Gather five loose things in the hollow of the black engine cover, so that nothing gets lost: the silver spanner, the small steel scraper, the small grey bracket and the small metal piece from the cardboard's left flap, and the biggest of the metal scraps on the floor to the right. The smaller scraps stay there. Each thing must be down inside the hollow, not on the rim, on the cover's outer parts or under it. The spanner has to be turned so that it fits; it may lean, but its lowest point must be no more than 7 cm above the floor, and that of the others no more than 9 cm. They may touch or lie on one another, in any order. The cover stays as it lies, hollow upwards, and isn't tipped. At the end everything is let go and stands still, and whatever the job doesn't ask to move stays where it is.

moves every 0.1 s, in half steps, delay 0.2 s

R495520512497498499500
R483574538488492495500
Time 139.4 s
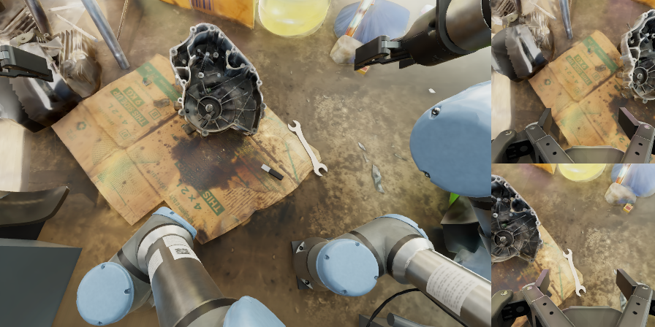C568 R568585339496587549600500509088 L403584323492587548599502512088

R469656567477486490500
R463736577463478485500
R468792564456474484500
R483700533470482490500
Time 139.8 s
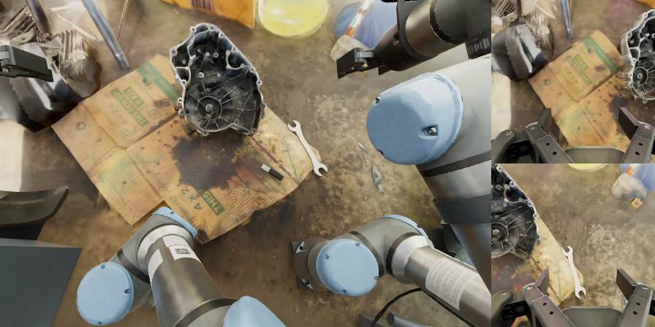C568 R564602347497591541599497514088 L403584323492587548599502512088

R494708505470484493500
R504720478468482494500
R505700475470484495500
R511662461476484497500
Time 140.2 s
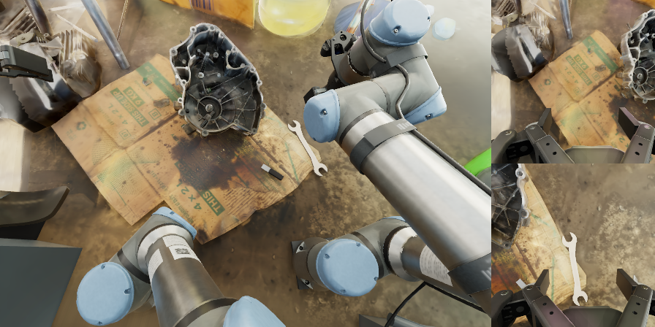C568 R561643352499598520596495527088 L403584323492587548599502512088

R511634456479488499500
R515640450477488498500
R507560474488496499500
R504514494
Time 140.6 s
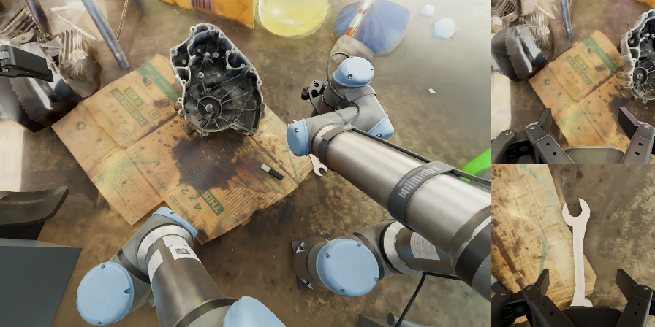C568 R563675345500600503593499537088 L403584323492587548599502512088

hold
hold
hold
hold
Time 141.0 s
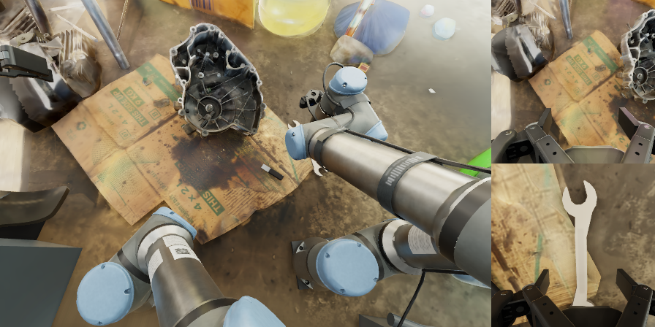C568 R563680343500600500592500538088 L403584323492587548599502512088

R500506500500500500462
R500512500501500502462
R500516500501500502462
R502514499501498502479
R502514499500498500495
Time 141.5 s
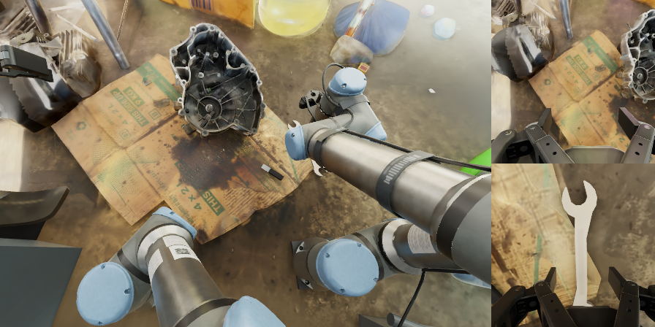C568 R563681343500600500592500538063 L403584323492587548599502512088

R502512499
R499512498
R499510498
R499510498
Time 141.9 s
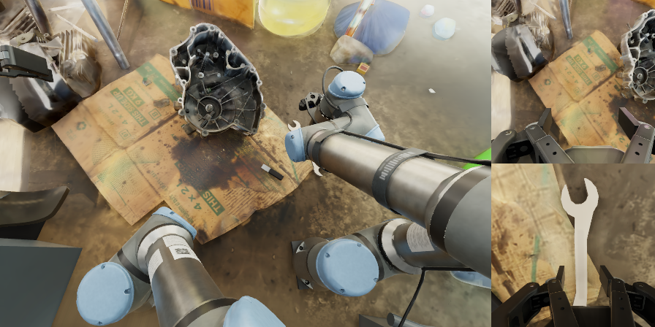C568 R564683343500600501592500539050 L403584323492587548599502512088

R500508500
R500506500
R500506500
R499506498
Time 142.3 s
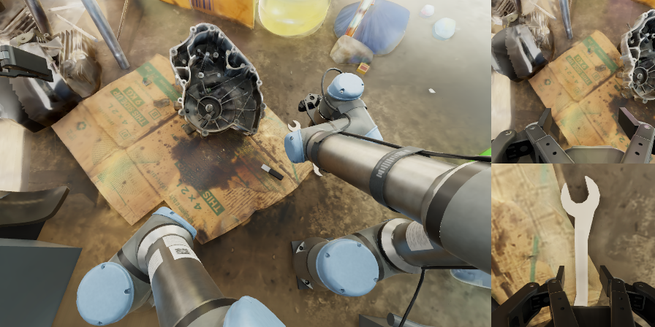C568 R564685343500600501592500539050 L403584323492587548599502512088

R501508497
R501506497
R500506500
R500506500
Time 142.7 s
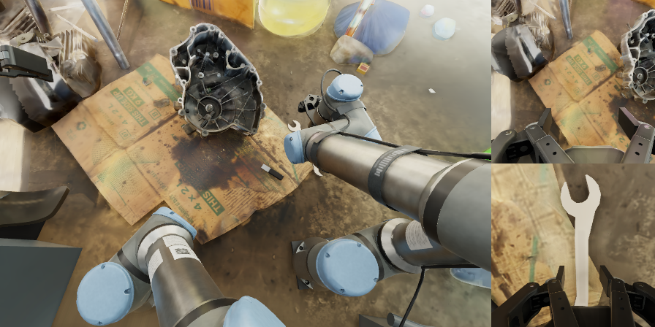C568 R564686343500600501592500539050 L403584323492587548599502512088

R500508500
R500508500
R500506500
R502506499
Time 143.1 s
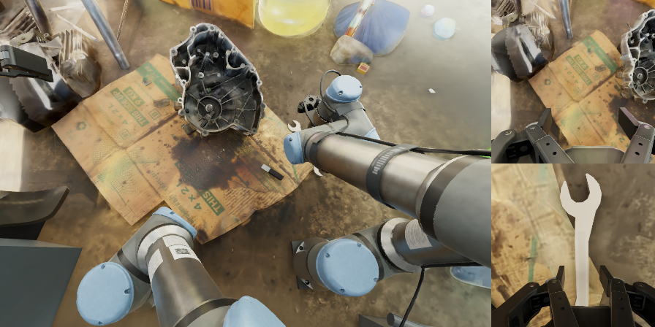C568 R563687343500600501592500539050 L403584323492587548599502512088

R501506497
R501504497
hold
hold
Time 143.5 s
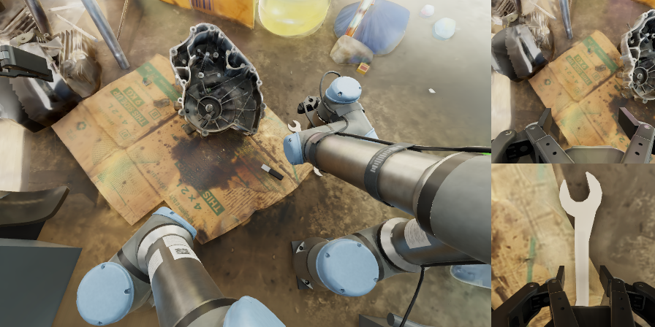C568 R564688343500600501592500539050 L403584323492587548599502512088

hold
R500500500500500500460
R500500500500500500460
R500500500500500500460
R500500500500500500468
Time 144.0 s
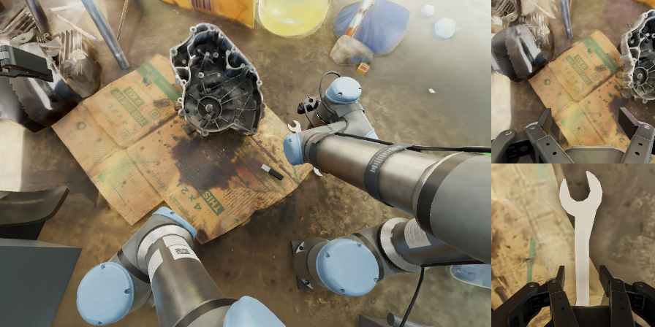C568 R564688343500600500592500539041 L403584323492587548599502512088

R500500500500500500475
R500500500500500500475
R480458508501500502475
R459416517503498501490
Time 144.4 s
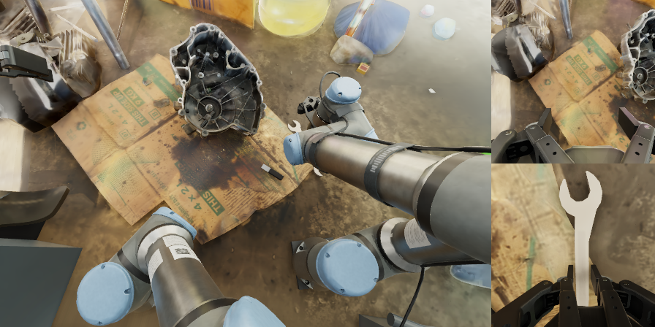C568 R564688343500600501592500539026 L403584323492587548599502512088

R429392532506496504490
R415404537508492503490
R405412542508492503490
R402410541508492503490
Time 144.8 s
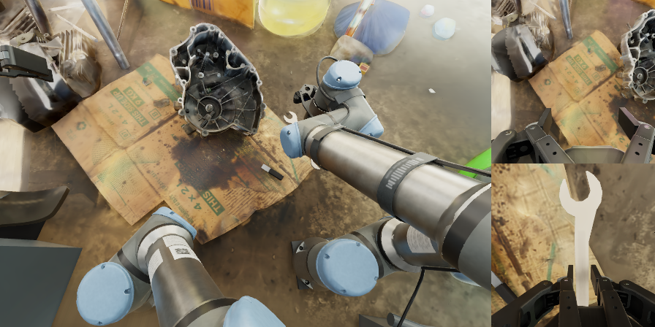C568 R556675346499600502591500540026 L403584323492587548599502512088

R405412542508494503490
R405412542509492504490
R405412542508492503490
R402412541508492503490
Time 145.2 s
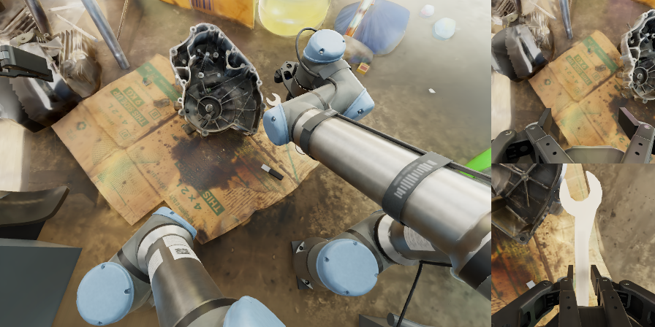C568 R538659354497600507589500545026 L403584323492587548599502512088

R402412541508492503490
R404414540508492503490
R405414542508492503490
R405414542506494504490
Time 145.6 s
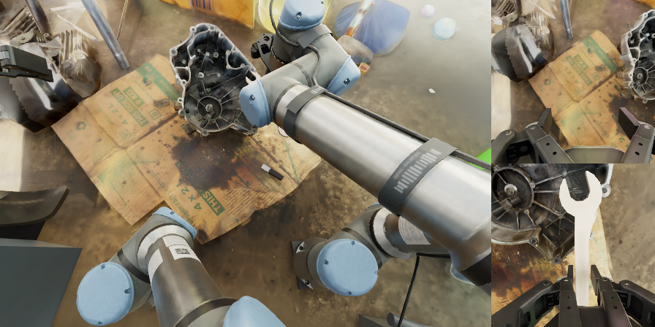C568 R521643361494599512587499549026 L403584323492587548599502512088

R438446527504496503490
R472476512
hold
hold
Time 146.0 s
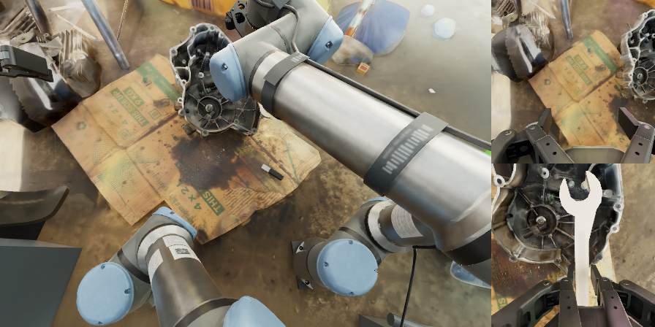C568 R507631367492599515585499552026 L403584323492587548599502512088

hold
R495508507502498499490
R481532521505496502490
R464564539508492503490
R450594551510490506490
R443612556512486505490
R444622553514486506490
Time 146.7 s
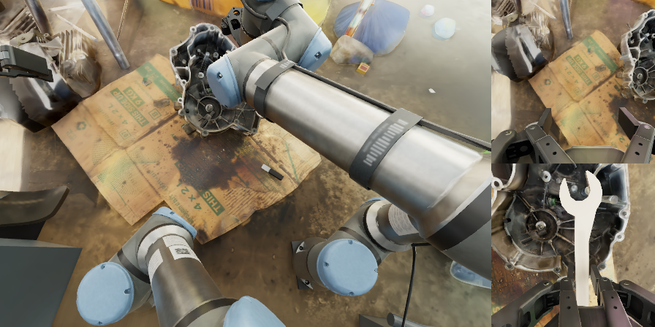C568 R503638372491598518584498555026 L403584323492587548599502512088

R451622545515486503490
R460610536513488504490
R472588524511490503490
R482558514506492504490
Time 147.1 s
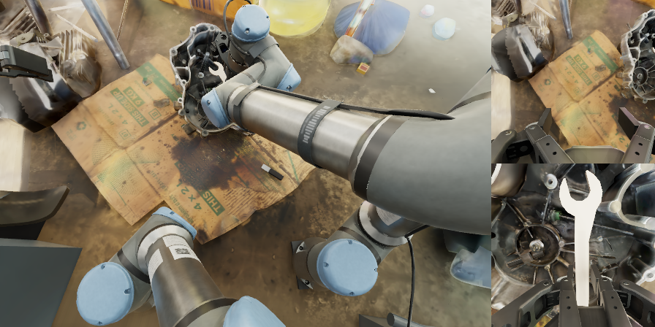C568 R493659381486596525579496561026 L403584323492587548599502512088

R491526505
R497508504
hold
hold
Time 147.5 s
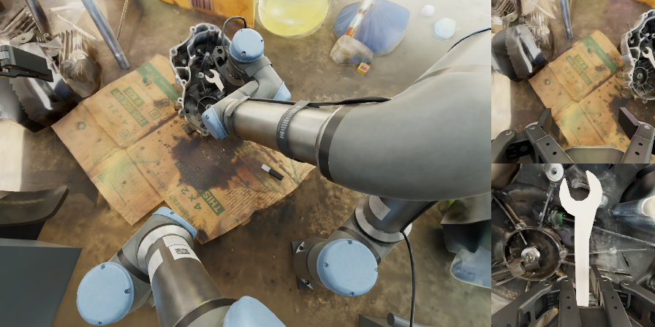C568 R490668383483594528576494565026 L403584323492587548599502512088

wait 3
R500502500
R498504501
R499506503
R500508500
R499506503
R498506501
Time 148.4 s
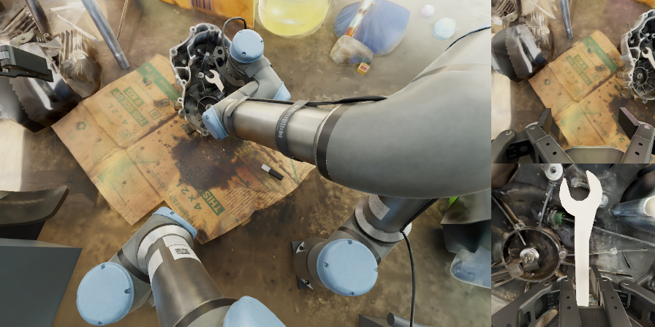C568 R490669383483594528576494565025 L403584323492587548599502512088

R498506501
R498504501
R500504500
hold
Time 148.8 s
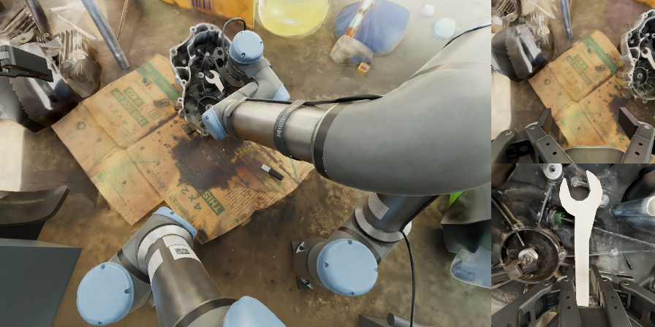C568 R490670384483594528576494565025 L403584323492587548599502512088

hold
hold
hold
R500502500500500500514
R500502500500500500514
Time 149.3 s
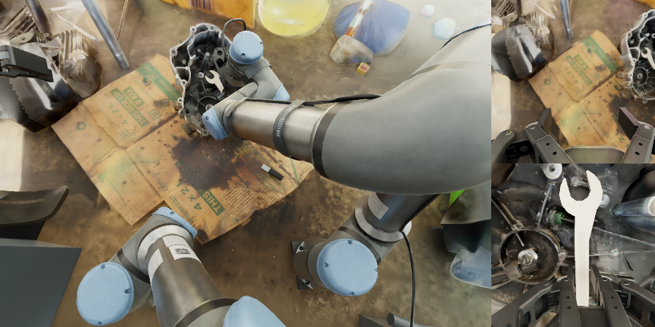C568 R489670384483594529576494565025 L403584323492587548599502512088

R500500500500500500514
R502500499500500500508
R510466488
R518432477
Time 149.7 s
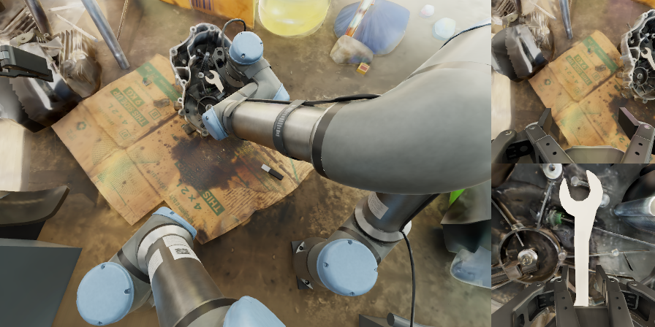C568 R489670384483594529576494565039 L403584323492587548599502512088

R522400473497506499500
R519400477495510498500
R510434488497508499500
R503470496
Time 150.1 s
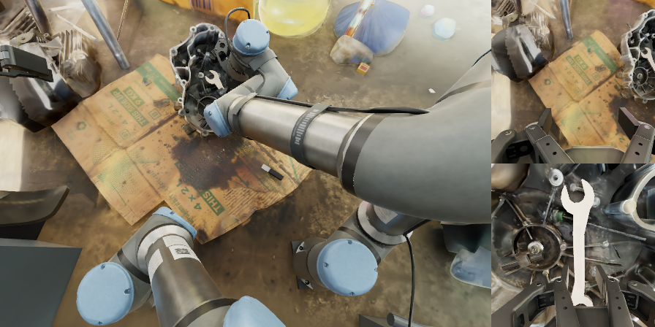C568 R493659380484595528577495563039 L403584323492587548599502512088

hold
hold
hold
R515502503499502498500
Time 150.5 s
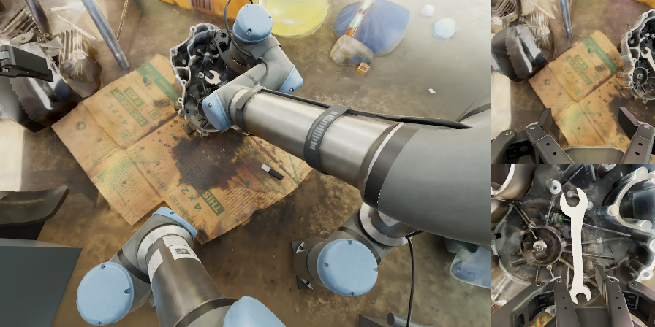C568 R493653379484595527579495561039 L403584323492587548599502512088

R561510509498506496500
R631522514495512494500
R700534510494520492500
R755542493490524489500
R791550468488530490500
R696532471490520494500
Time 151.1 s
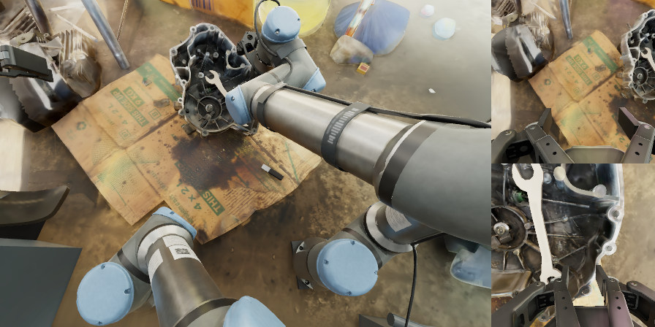C568 R518658381491596525583494555039 L403584323492587548599502512088

R702536443488522495500
R722542411487524496500
R702540417489522497500
R683538397488522499500
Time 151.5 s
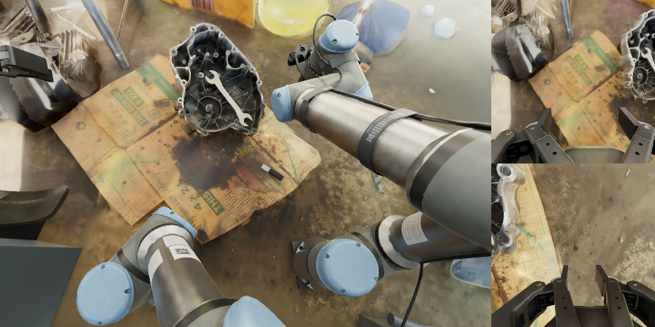C568 R559665374499598519590493543039 L403584323492587548599502512088

R684540368487524500500
R664536378488522499500
R634534371489520501500
R619534356489522501500
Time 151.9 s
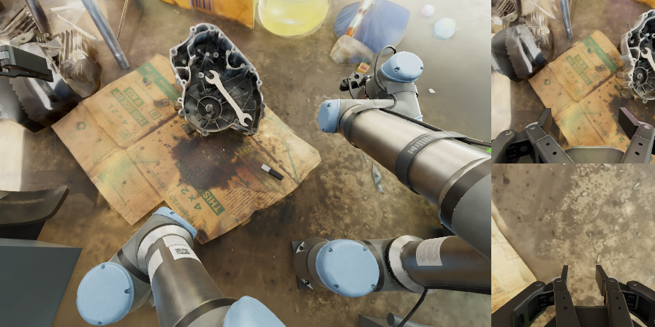C568 R592672356502599512595495531039 L403584323492587548599502512088

R645544309486530503500
R599536334488524504500
R566528370491518505500
R536516416496510505500
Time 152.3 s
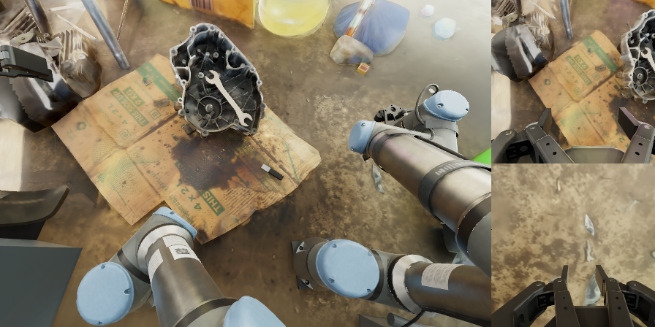C568 R619679326502600503599497515039 L403584323492587548599502512088

R514506461
R510506468
R511502481
hold
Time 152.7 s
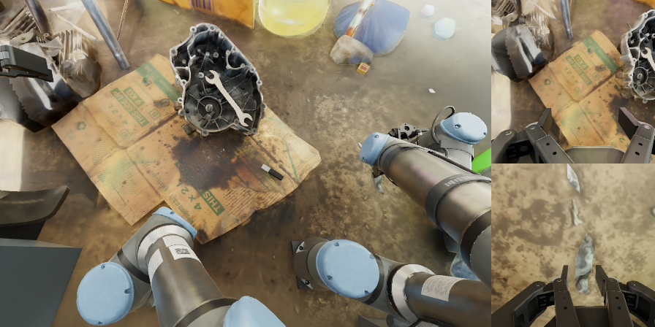C568 R625682313501600500600499509039 L403584323492587548599502512088

R509500486
hold
hold
hold
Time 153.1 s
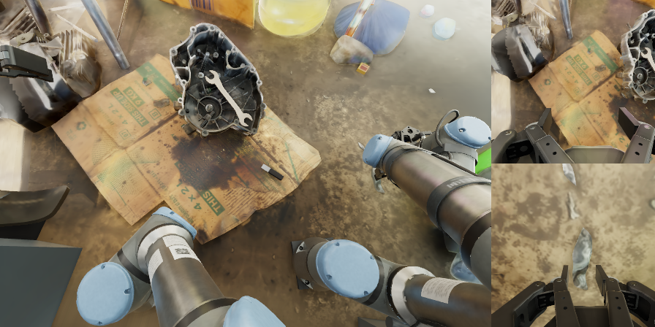C568 R626682312500600500600500509039 L403584323492587548599502512088

hold
R499506503500504500517
R501510506500506500517
R502512508500508500516
R502510508500506500500
R502510508
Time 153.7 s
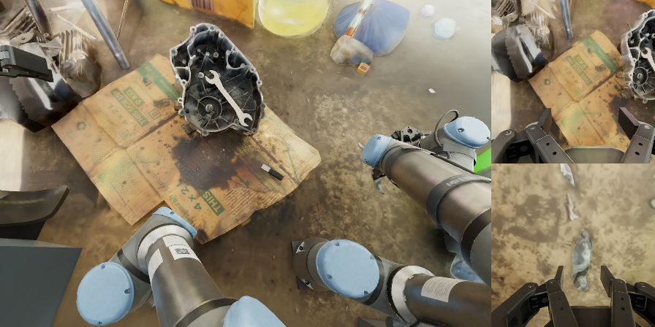C568 R625683312500600500600500506054 L403584323492587548599502512088

R501510506
R502510504
R501508502
R500510500
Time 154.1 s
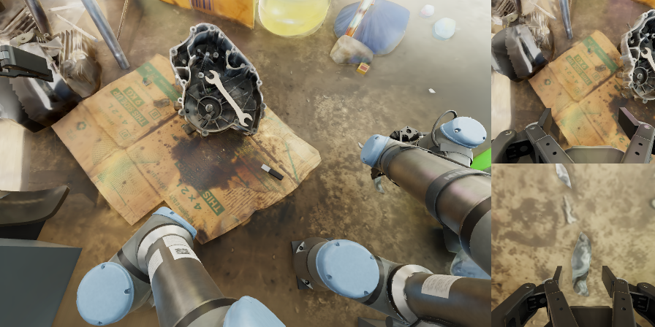C568 R626685313500600500600500504056 L403584323492587548599502512088

R500508500
R500508500
R501506502
R500506500
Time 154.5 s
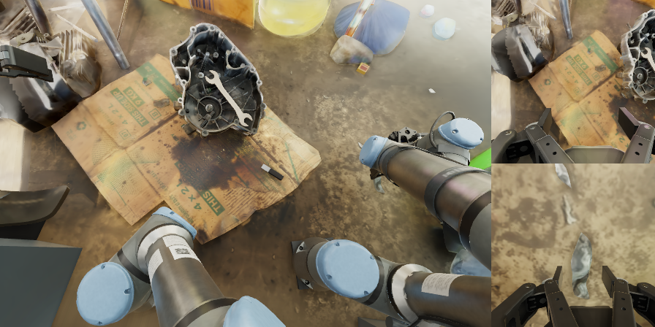C568 R626686313500600501600500504056 L403584323492587548599502512088

R500506500
R500506500
R500506500
R500506500
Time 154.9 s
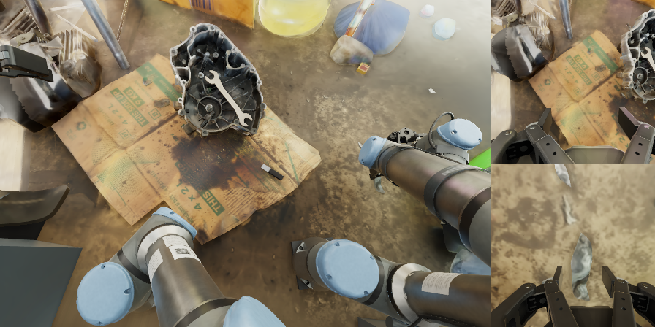C568 R626687313500600501600500504056 L403584323492587548599502512088

R500508500
R500508500
R500508500
R500506500
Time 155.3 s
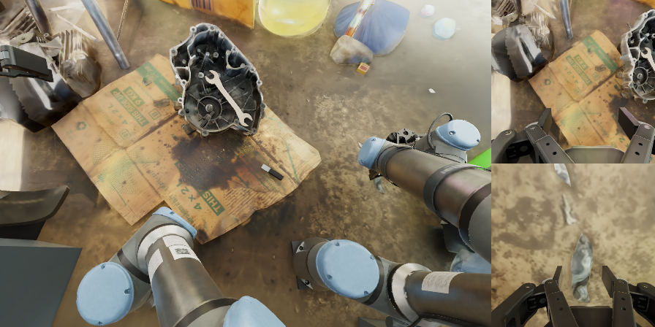C568 R626688313500600501600500504056 L403584323492587548599502512088

R500504500
hold
hold
hold
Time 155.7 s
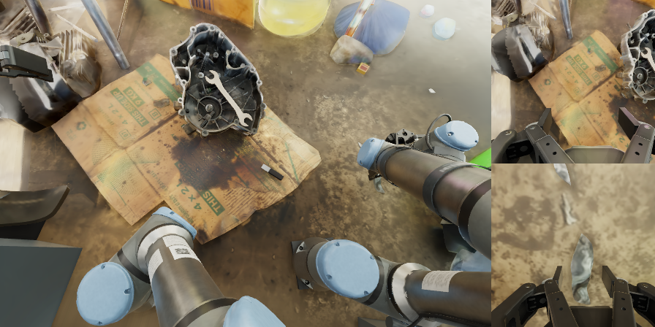C568 R626689313500600501600500504056 L403584323492587548599502512088

hold
R500500500500502500460
R500500500500502500460
R500500500500502500460
R500500500500500500462
R500500500500500500471
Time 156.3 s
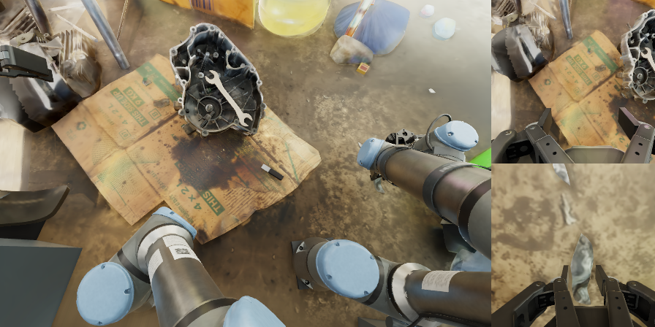C568 R626689313500600501600500503035 L403584323492587548599502512088

R500500500500500500471
R479460511501500502471
R459422521504498503490
R427400537508498503490
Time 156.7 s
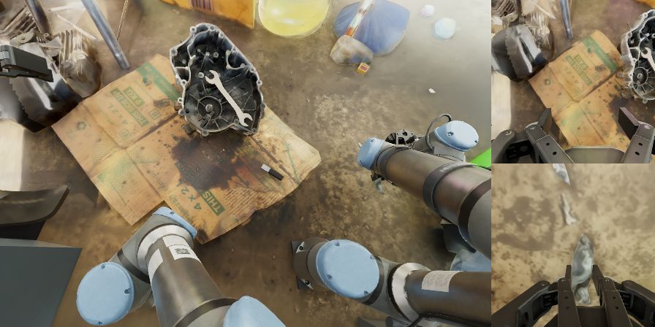C568 R625688313500600500600500503030 L403584323492587548599502512088

R413414545511496503490
R399424549512496505490
R399426549511496508490
R399424549511498508490
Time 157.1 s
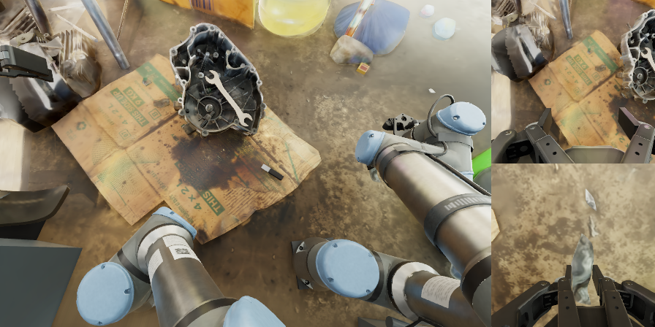C568 R613673320498600505600502505030 L403584323492587548599502512088

R399424549512498505490
R399424549512496505490
R399424549512496505490
R401424548511496508490
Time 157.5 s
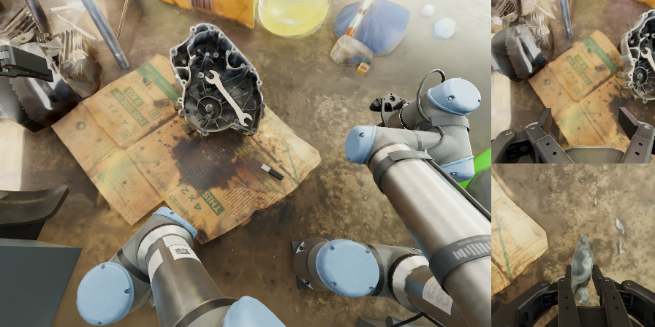C568 R595660328494599512600505508030 L403584323492587548599502512088

R400424547512498505490
R399424549512498505490
R399424549512496505490
R401426548511496508490
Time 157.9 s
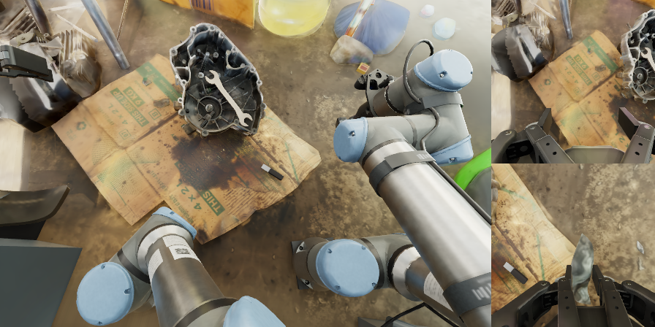C568 R577647337490598518599508510030 L403584323492587548599502512088

R400426547511496508490
R399424548510498506490
R399424549512496505490
R437452530508498503490
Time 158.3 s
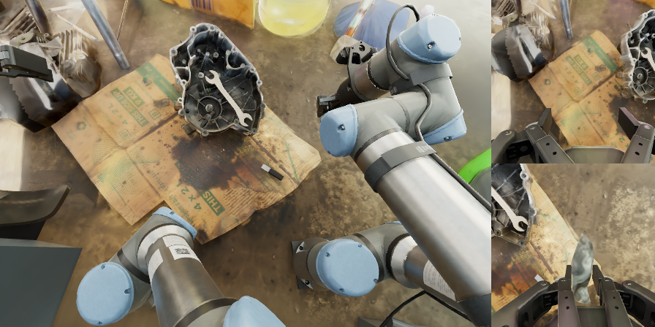C568 R559634346485596525598512513030 L403584323492587548599502512088

R473480514
hold
hold
hold
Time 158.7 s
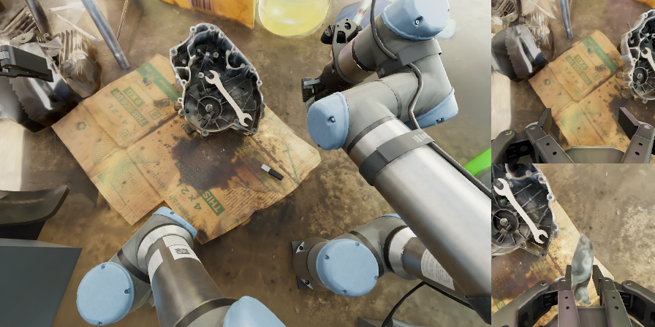C568 R548626351483594529598513515030 L403584323492587548599502512088

R492504511
R467522537
R431552571
R395584599
R369612608
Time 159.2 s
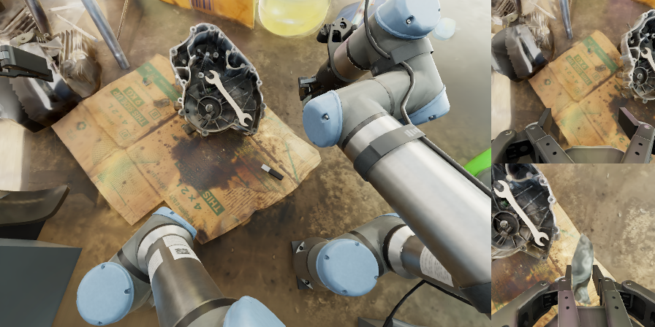C568 R545628355483594529598513515030 L403584323492587548599502512088

R355632603
R353644586
R367640566
R394620543
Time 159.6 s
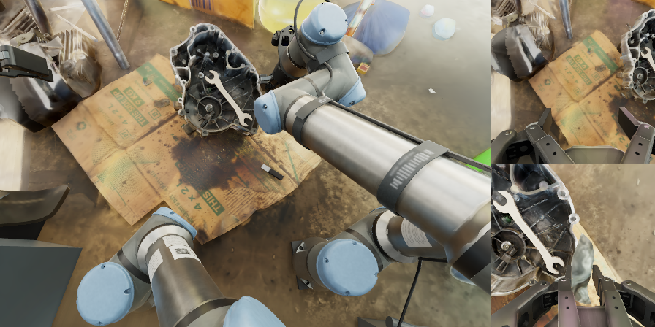C568 R522649373483594529598513515030 L403584323492587548599502512088

R431580524
R469536509
R492508502
hold
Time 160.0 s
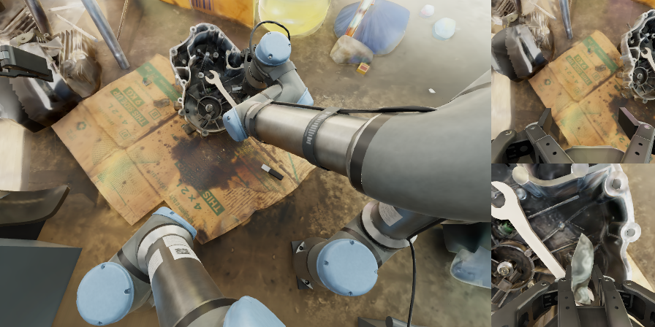C568 R505668380483594529598513515030 L403584323492587548599502512088

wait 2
R501500502
R499502503
R499504503
R499506503
R498508501
R498508501
